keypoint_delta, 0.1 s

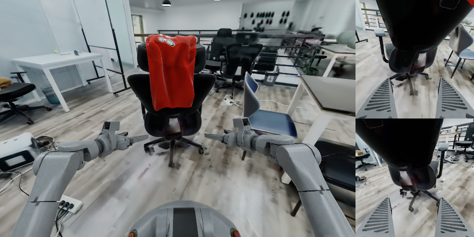R 202 486 612, -40 45 80, 91 11 39, 119. L -224 483 598, 33 44 83, 94 -9 -33, 119. Base. Head 0 33. Camera 1179, -1 54 84, 100 1 0

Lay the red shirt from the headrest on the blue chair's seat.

R505465495486483481464485506 L485463491514482485534483509
